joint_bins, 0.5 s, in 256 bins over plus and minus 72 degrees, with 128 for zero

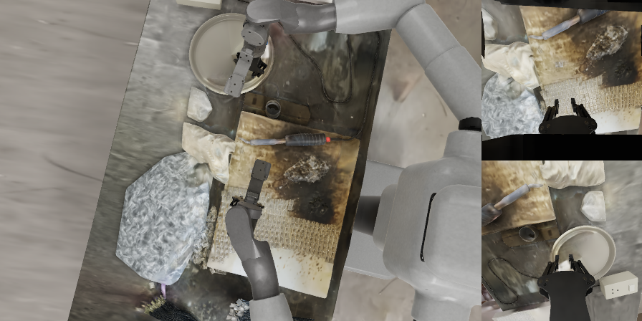R joints 64 49 -69 -69 -3 26 79, 497 -299 80, 4 17 -98, 99 -15 1, 26. L joints -80 30 95 -92 -22 54 -59, 408 58 77, -1 -18 -98, -100 7 0, 32. Camera 432 45 1312, 2 -8 -100, -97 -25 0

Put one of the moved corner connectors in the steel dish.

132 117 115 97 136 166 117 121 114 164 140 117 130 103 119 116
